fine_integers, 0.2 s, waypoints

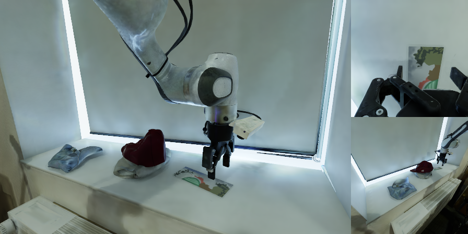R 562 -421 50, 1 2 -100, -89 45 0, 87. Camera 57 -441 339, 94 28 -21, 28 -96 -5
56190,-42067,5031,-16420,26587,142,8718

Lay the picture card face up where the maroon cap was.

52083,-40752,11953,-16516,26722,-8,8756
